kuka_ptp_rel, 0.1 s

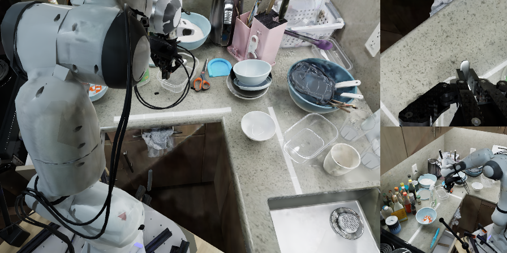R joints 8 15 8 -113 1 119 14, 533 156 141, -19 -1 -98, -4 100 0, 12. Camera -38 -272 880, 47 27 -84, 49 -87 0

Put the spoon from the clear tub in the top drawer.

PTP_REL {A1 -0.06, A2 -1.67, A3 0.48, A4 -1.94, A5 0.00, A6 -0.58, A7 -2.19}
GRIP(0.2)
